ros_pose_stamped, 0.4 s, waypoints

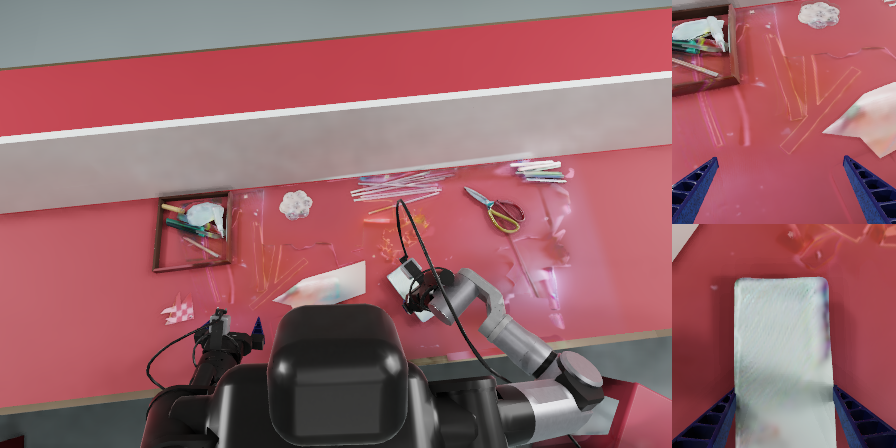R 304 -253 32, 28 19 -94, 57 -82 1, 74. L 239 230 118, 80 -10 -60, -13 -99 -1, 103. Camera 45 -28 1230, 37 -1 -93, -4 -100 -1
right_pose: {position: {x: 0.3036, y: -0.2534, z: 0.0316}, orientation: {x: -0.939, y: -0.296, z: -0.166, w: 0.049}}
right_gripper: {position: 0.0744}
left_pose: {position: {x: 0.2389, y: 0.2297, z: 0.1177}, orientation: {x: 0.891, y: -0.062, z: 0.449, w: 0.027}}
left_gripper: {position: 0.1034}

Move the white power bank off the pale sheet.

right_pose: {position: {x: 0.3031, y: -0.2538, z: 0.0216}, orientation: {x: -0.939, y: -0.296, z: -0.167, w: 0.050}}
right_gripper: {position: 0.0584}
